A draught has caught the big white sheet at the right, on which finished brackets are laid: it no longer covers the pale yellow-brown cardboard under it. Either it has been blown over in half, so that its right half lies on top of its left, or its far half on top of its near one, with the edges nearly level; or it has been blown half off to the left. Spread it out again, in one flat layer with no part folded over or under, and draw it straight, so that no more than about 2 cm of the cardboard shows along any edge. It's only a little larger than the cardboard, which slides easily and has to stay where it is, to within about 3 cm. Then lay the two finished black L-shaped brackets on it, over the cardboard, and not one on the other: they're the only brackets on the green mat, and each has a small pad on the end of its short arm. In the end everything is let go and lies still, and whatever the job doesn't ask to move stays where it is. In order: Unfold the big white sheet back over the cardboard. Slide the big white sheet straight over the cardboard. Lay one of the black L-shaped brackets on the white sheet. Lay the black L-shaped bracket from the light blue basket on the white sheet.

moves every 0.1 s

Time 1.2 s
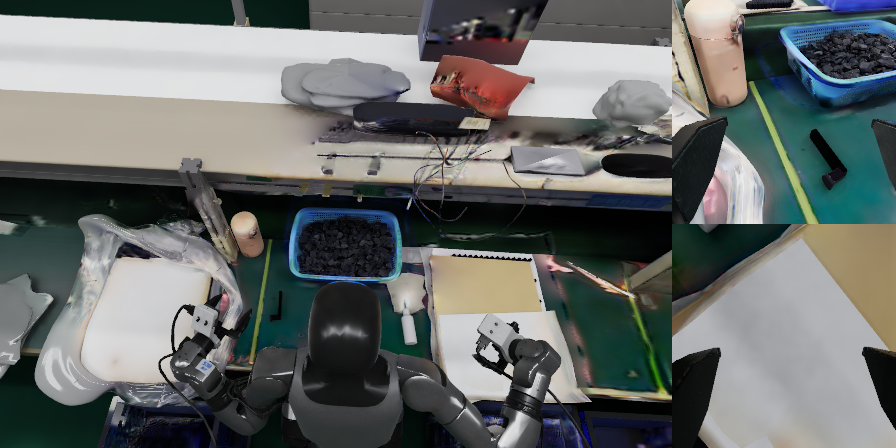C559 R590737311470588537560487579079e578701255 L443727332543526587590493457082e454737270

R513512468492482488500e497482491
R513513467492482488500e498479491
R512512469493482488500
R512511471494482488500
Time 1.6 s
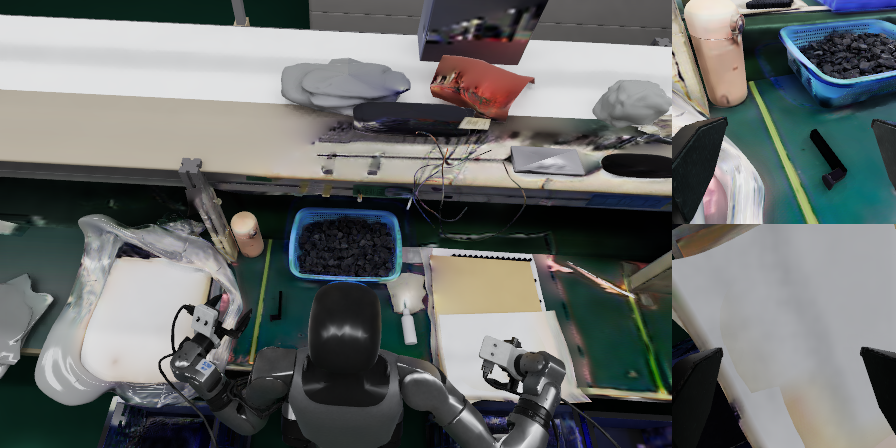C559 R595742300477595522539488591078e577696253 L443727332543526587590493457082e454737270

R513512469492482488500
R514512467491482488500e498485496
R513511468492484489495e499482497
R510509473493486491495
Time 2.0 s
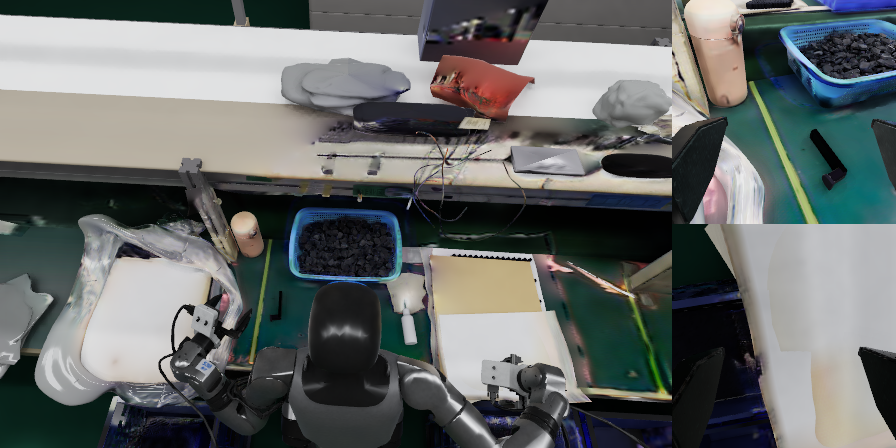C559 R599746289488599509517493598074e577693252 L443727332543526587590493457082e454737270

R508508480496488493500
R506505486497493495500
R505504487497495496500
R505503488497496496500e499494499
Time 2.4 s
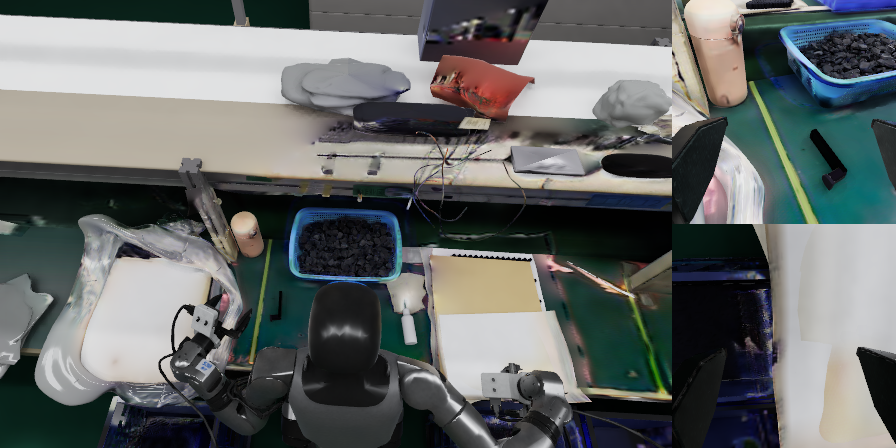C559 R601749285493600505506496600073e576692251 L443727332543526587590493457082e454737270

R505503488497496496500e499494499
R504503488497496497500
R504503490498496497500
R504503489497497497500
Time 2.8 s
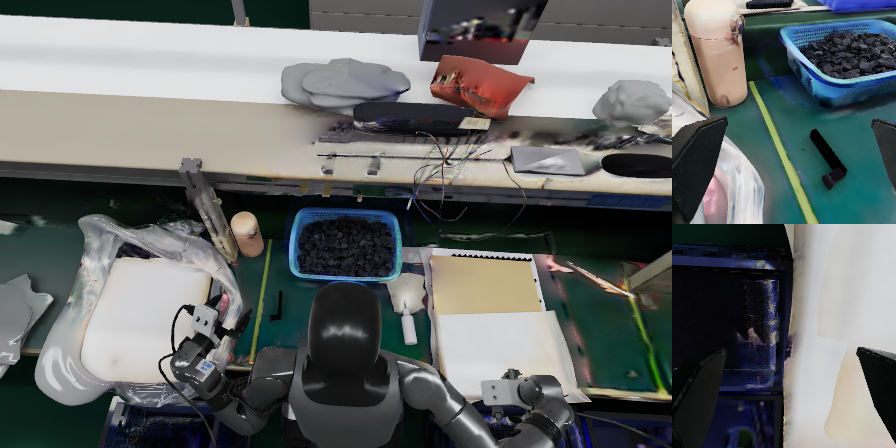C559 R603750282497600502500498600073e576691251 L443727332543526587590493457082e454737270

R504502490497497497500
R503501492498498497500
R502500494
R502499496
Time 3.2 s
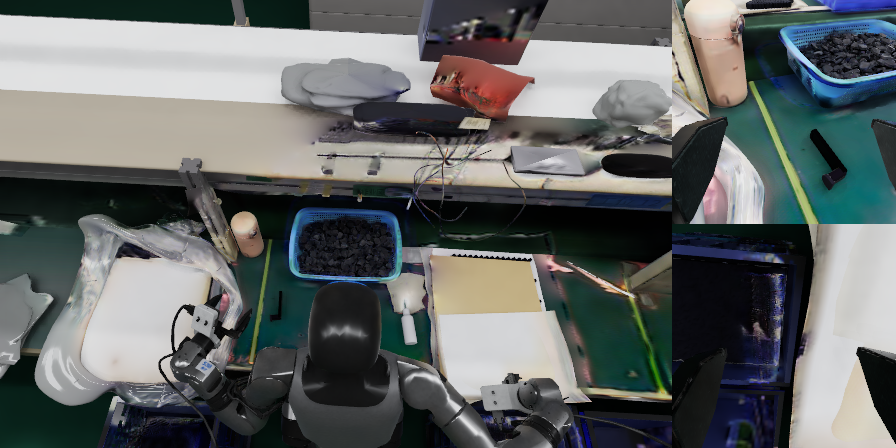C559 R603751280499600499497501600073e575692250 L443727332543526587590493457082e454737270

R502499498
R502499498
R502499498
R501499498
R501499498
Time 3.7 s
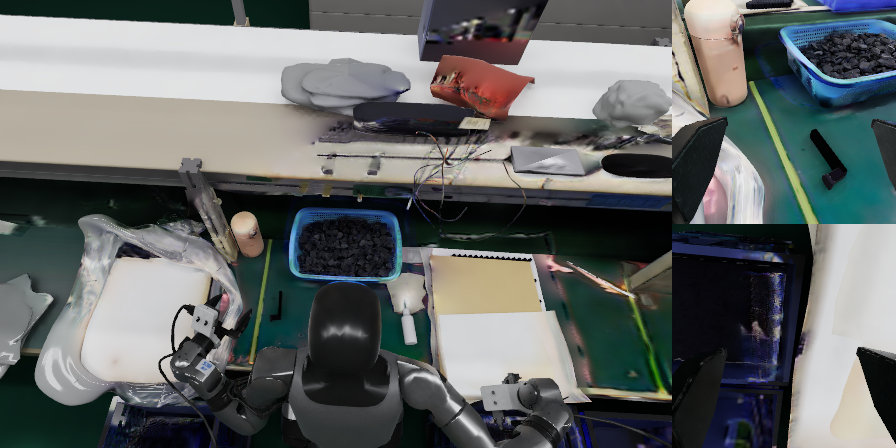C559 R603751280500600500497500600073e575692250 L443727332543526587590493457082e454737270

R501499498
hold
hold
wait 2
R496502503500500501485
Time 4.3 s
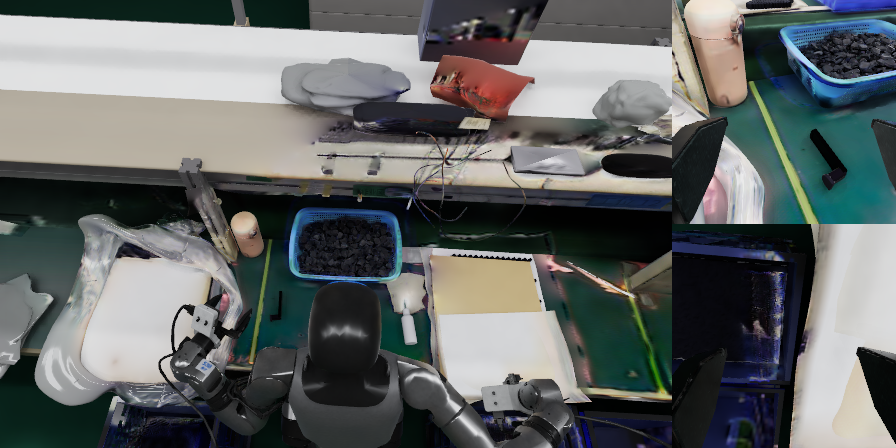C559 R604750279500600500497500600073e575692250 L443727332543526587590493457082e454737270

R493504505500500501485
R491505506500500501492
R491505507
R492505506
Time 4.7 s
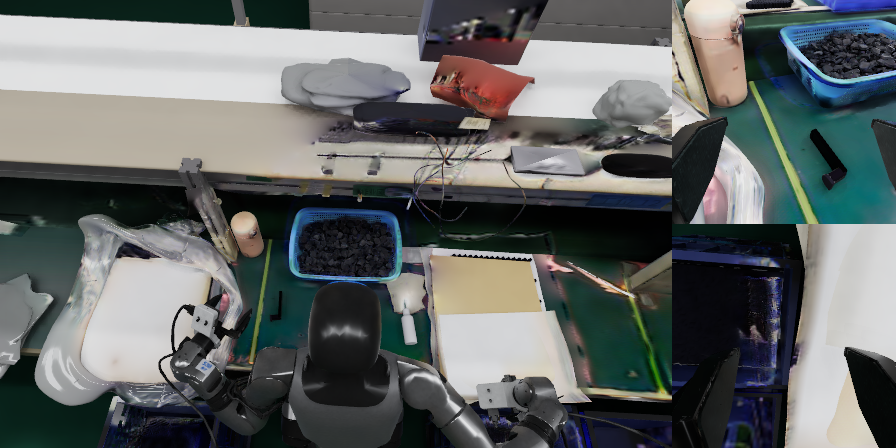C559 R601752281499600501498499600059e575693249 L443727332543526587590493457082e454737270

R493505506
R493505505
R494504504
R496503503
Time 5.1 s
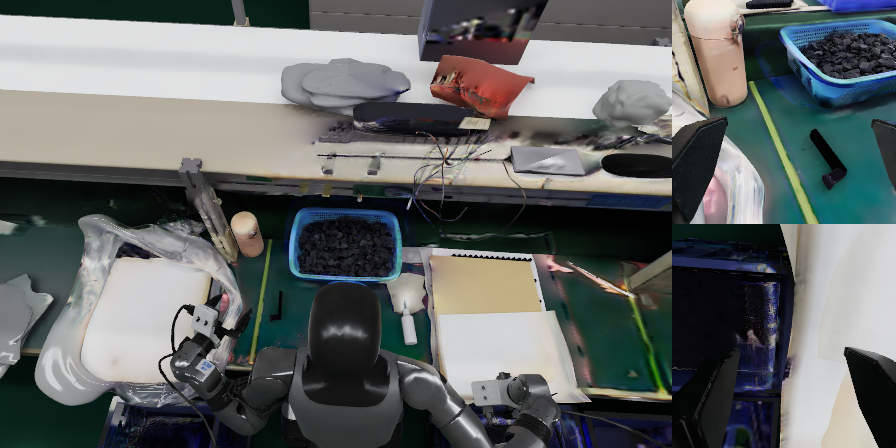C559 R599753283499600501498499600059e574693249 L443727332543526587590493457082e454737270

R498501502
R498501501
hold
R499504501500498500500
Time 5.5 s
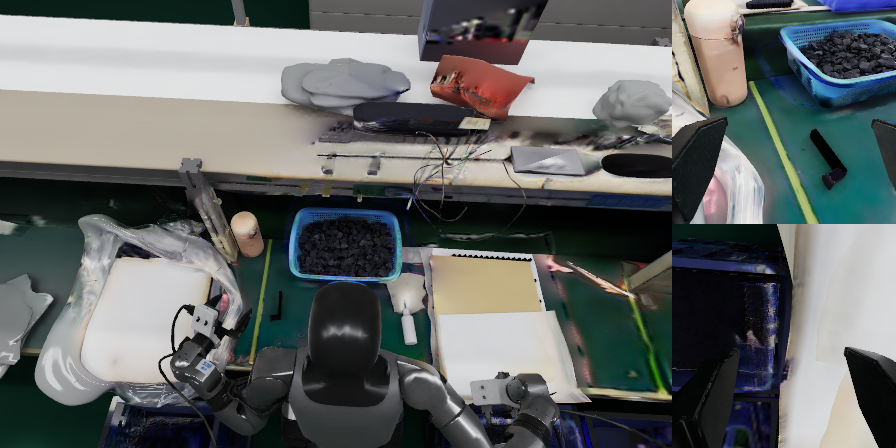C559 R599753283499600501498499600059e574694249 L443727332543526587590493457082e454737270

R499507501
R500506500
R499506499
R499507499
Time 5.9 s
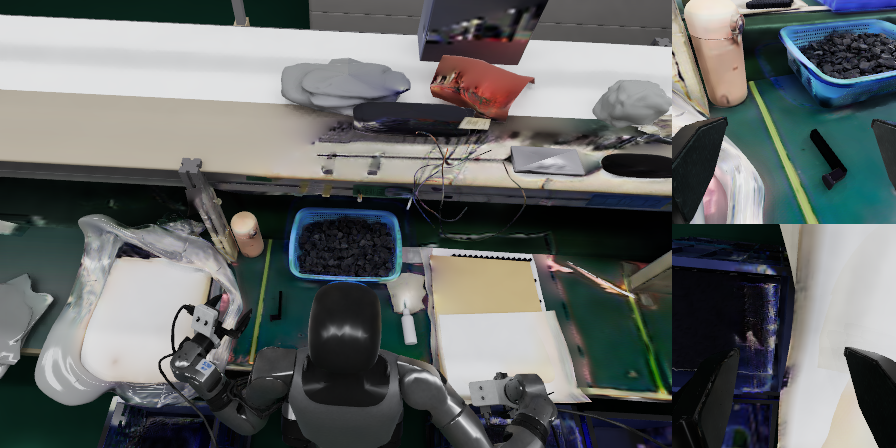C559 R599755283499600500496500600059e574695249 L443727332543526587590493457082e454737270

R500506500
R500507500
R500507500
R500506500
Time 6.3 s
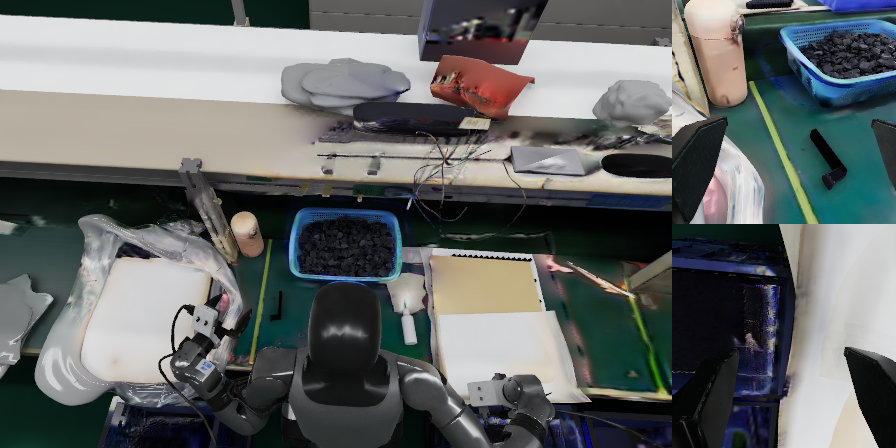C559 R599758283499600500496500600059e574697249 L443727332543526587590493457082e454737270

R500507500
R499508500
R499506500
R500506499
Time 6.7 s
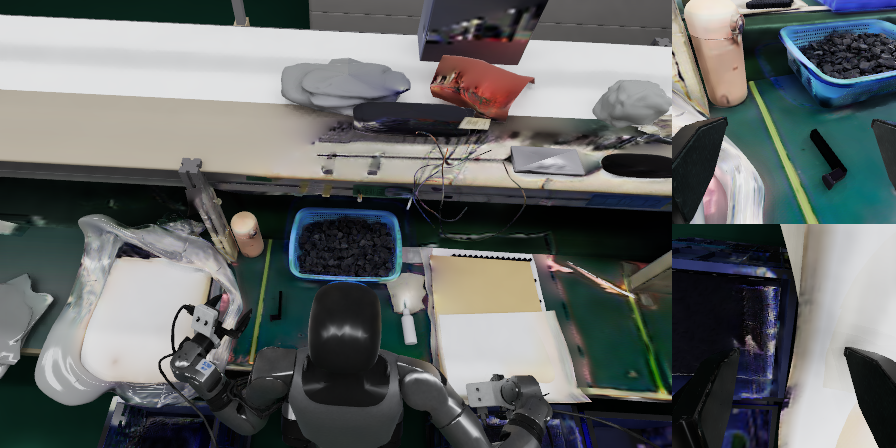C559 R598760283499600500496500600059e574698250 L443727332543526587590493457082e454737270

R500507500499499500500
R500506500
R500500500
R500500500
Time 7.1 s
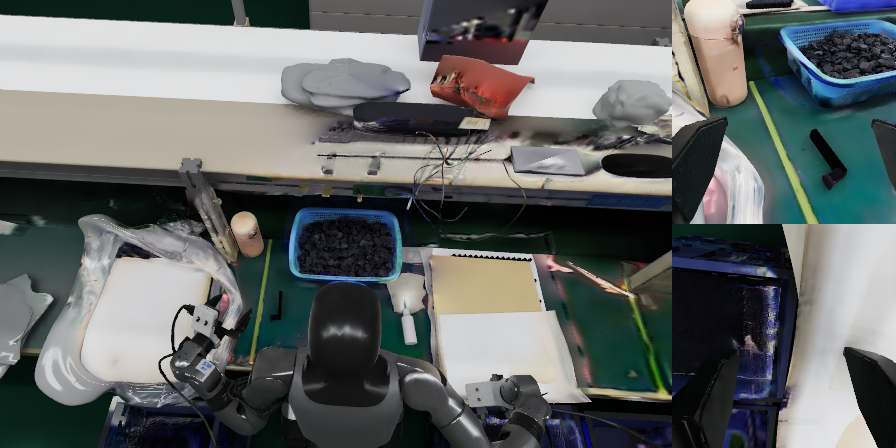C559 R598761283499600499495501600058e575699250 L443727332543526587590493457082e454737270

R500499500
R500499500
R499498500
R499497500
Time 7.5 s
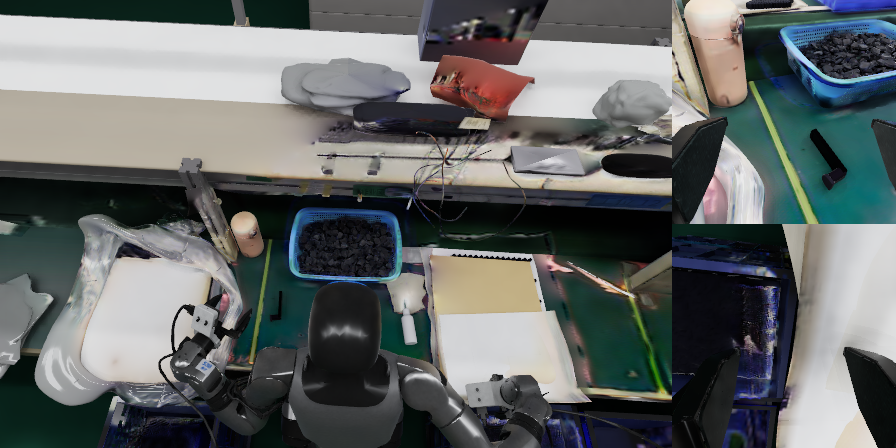C559 R598760283499600500495500600058e575698250 L443727332543526587590493457082e454737270

R500497500
R500496500501501500500
R500493501
R500494502
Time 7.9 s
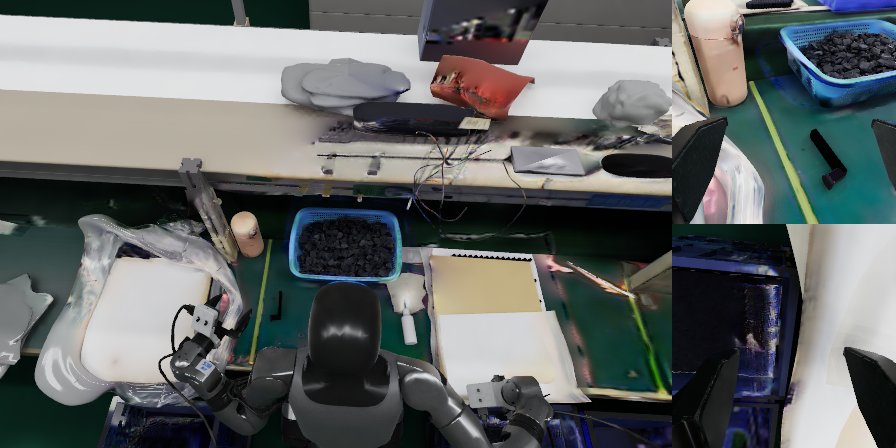C559 R599759282500600500496500600058e574697249 L443727332543526587590493457082e454737270

R499497503
R500498503
R500499502
R500499502
R500499502
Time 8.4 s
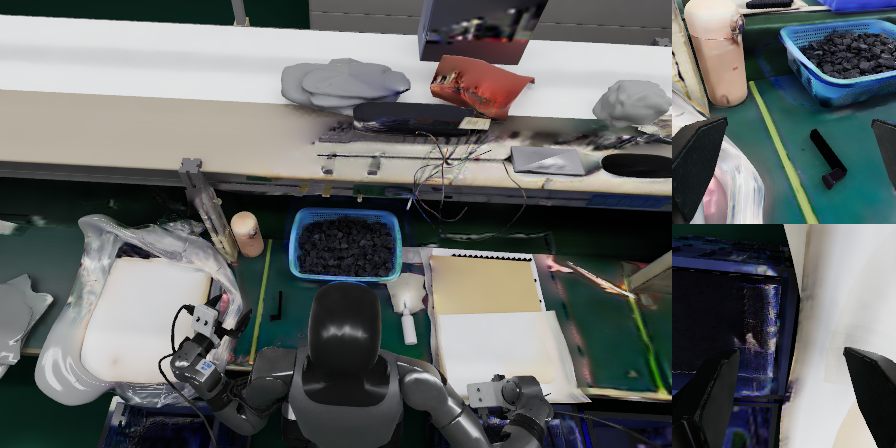C559 R599759283500600500496500600058e574697249 L443727332543526587590493457082e454737270

R500499502
R500499501500501500460
R500500501500501500460
R500500501500500500460
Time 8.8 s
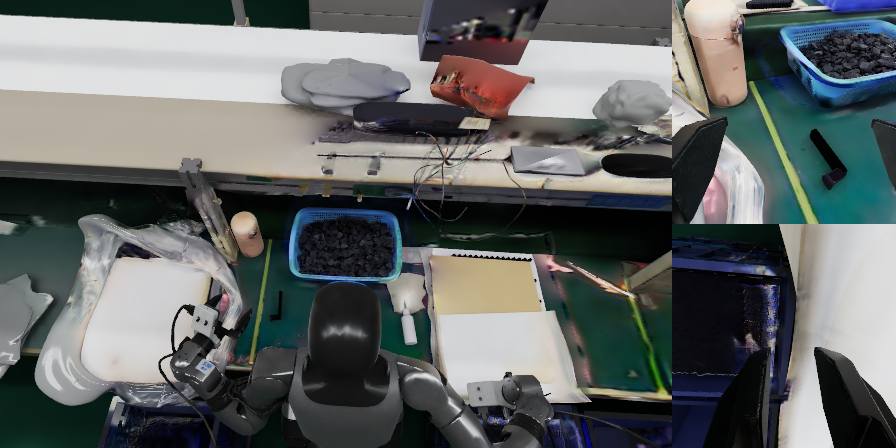C559 R599758283500600500497500600016e574697249 L443727332543526587590493457082e454737270

R500500500500500500476
R499500500500500500492
R500500500500500500493
R500500500500500500493
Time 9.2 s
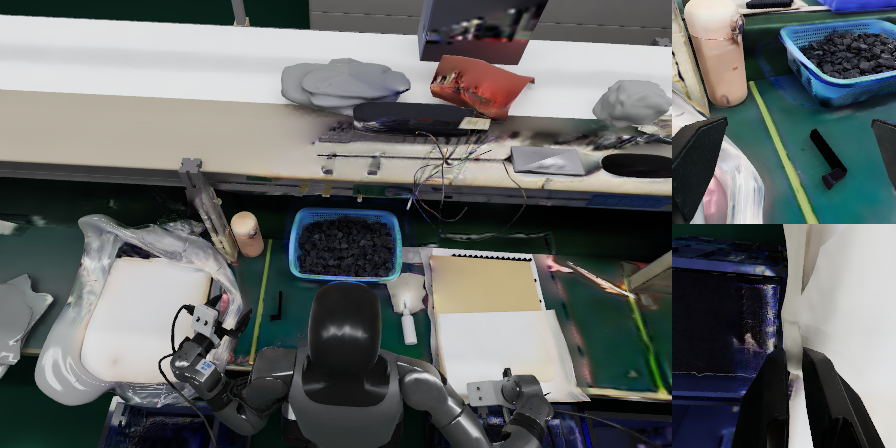C559 R598758283500600500496500600008e574697249 L443727332543526587590493457082e454737270

hold
hold
hold
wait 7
R495491501502501500493
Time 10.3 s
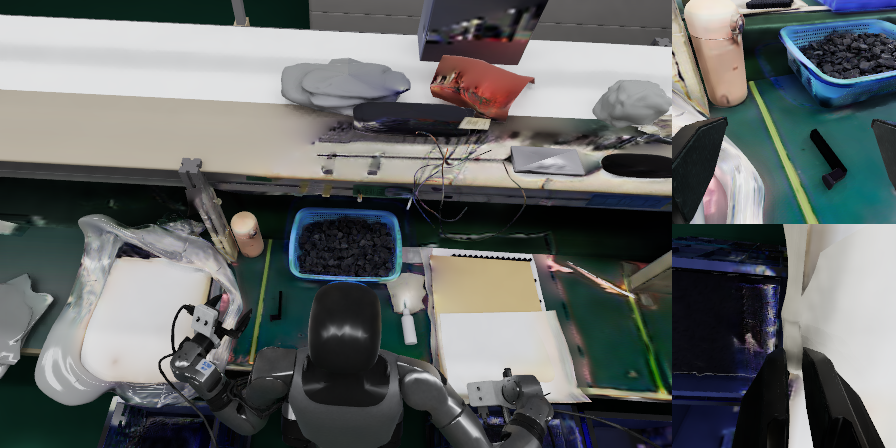C559 R599758283500600500497500600008e574697249 L443727332543526587590493457082e454737270

R490483501504502500493
R483478504505503500493
R480477507506504500493
R478478507506505500493
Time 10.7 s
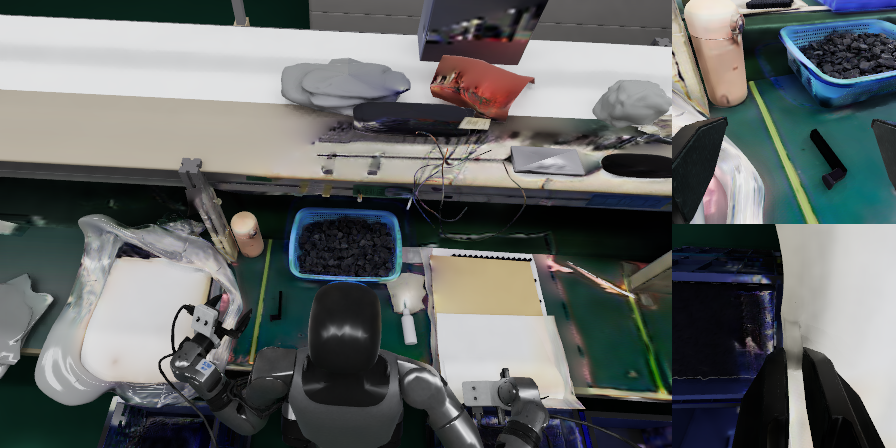C559 R594752283499600504501496600008e570694245 L443727332543526587590493457082e454737270

R477479507505505499493
R484487506503503499493
R492494504
R498498501
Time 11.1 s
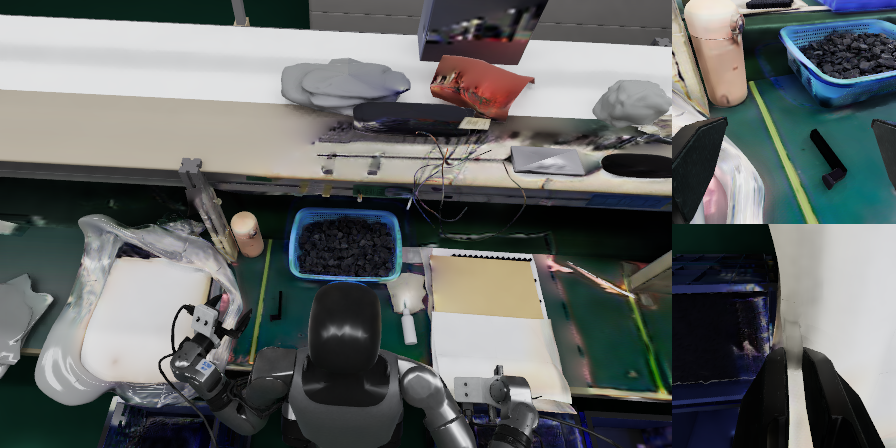C559 R588747284501600508506492599008e566692242 L442727332543526587590493457082e454737270

hold
hold
hold
hold
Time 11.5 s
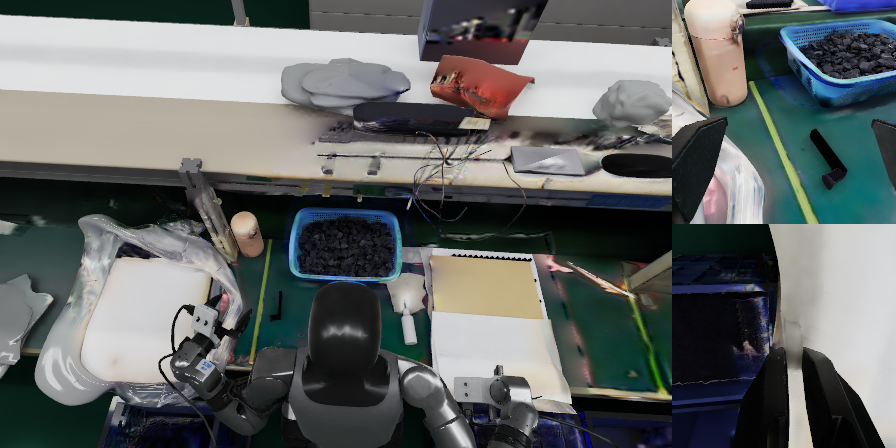C559 R588747284501600509506491599008e566692242 L442727332543526587590493457082e454737270

hold
hold
hold
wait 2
R501486503508500499493
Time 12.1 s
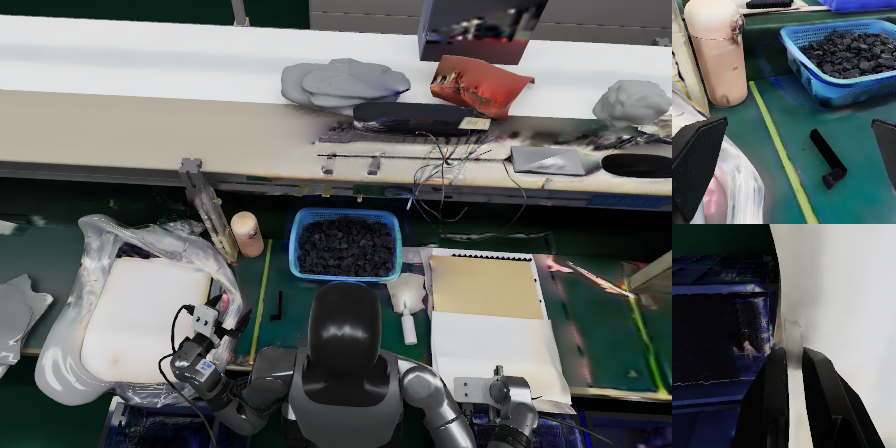C559 R588746284501600509506491599008e565691241 L442727332543526587590493457082e454737270

R501472506516500499493
R501464513521499498493
R502463519522498497493
R502467523522498497493
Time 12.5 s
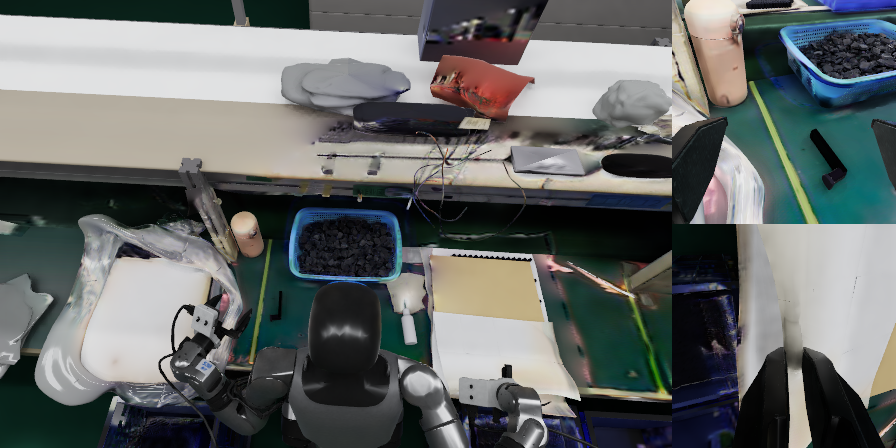C559 R588735288502595532505468595008e560690238 L442727332543526587590493457082e454737270

R503471525522499497493
R503474527522500497493
R503475529523500497493
R503476532522500498493
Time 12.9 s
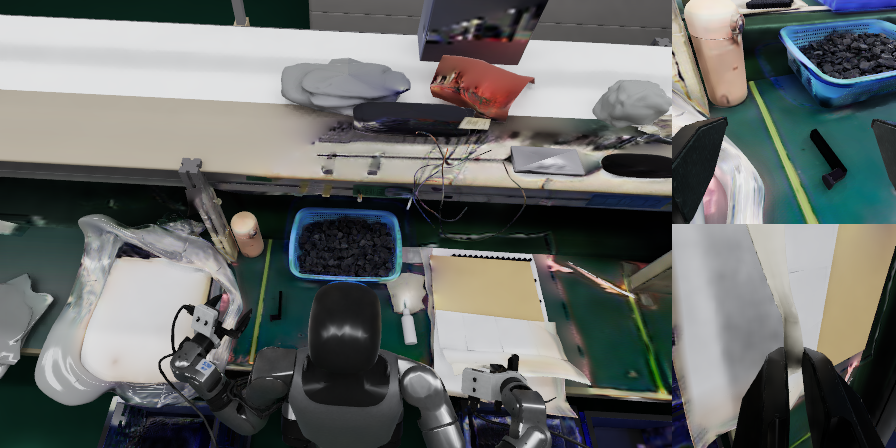C559 R589727296504585553505447585008e559692238 L442727332543526587590493457082e454737270

R503476534522500498493
R503477537521501498493
R504479538520501498493
R503485529514500498493
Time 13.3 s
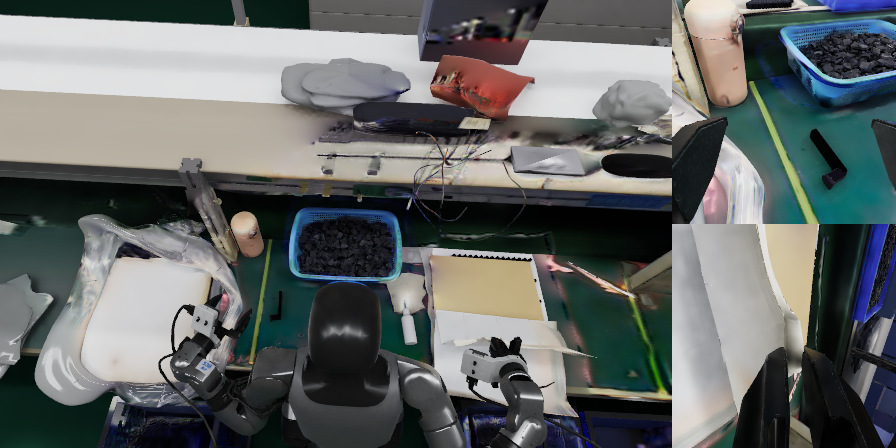C559 R589718310505566575504425566008e562698240 L442727332543526587590493457082e454737270

R504489528513501498493
R504489533515501498493
R503491528513500498493
R503495529512500498493
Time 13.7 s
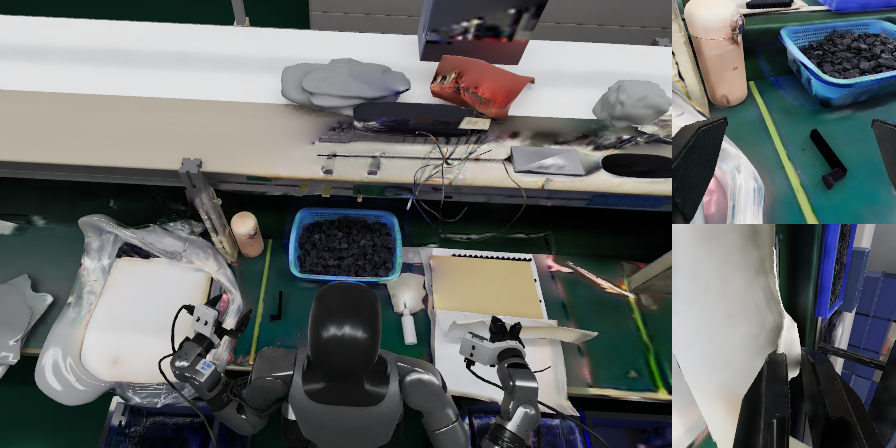C559 R590714321506552585503414552008e565704244 L442727332543526587590493457082e454737270

R503496534514501498493
R502497531512501498493
R503499531512501498493
R503500536515500498493
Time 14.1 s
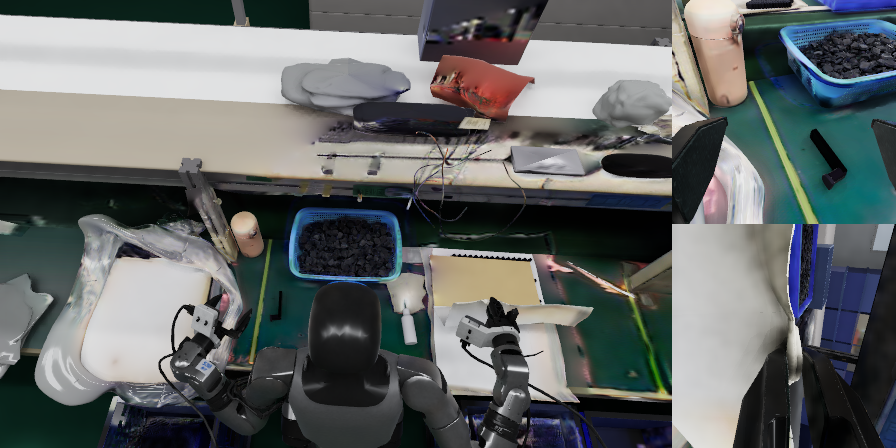C559 R590712332507535593503406535008e569711250 L442727332543526587590493457082e454737270

R502501532513500498493
R503506531504500498493
R502507535498500499493
R503507539496500499493
